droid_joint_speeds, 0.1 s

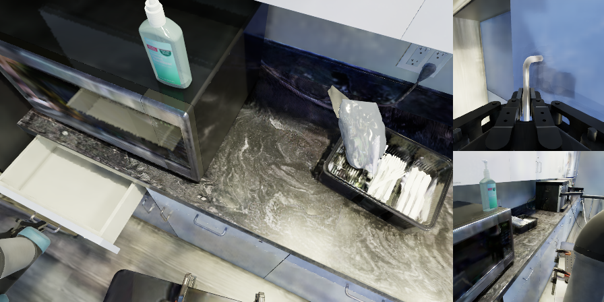R joints -110 -33 97 -162 -135 -11, 257 599 63, 69 -15 -71, 69 -15 71, 8. Camera 158 -32 984, 48 11 -87, 23 -97 0

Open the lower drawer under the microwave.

[0.01, 0.01, -0.01, 0.04, -0.03, 0.04, 0.72]
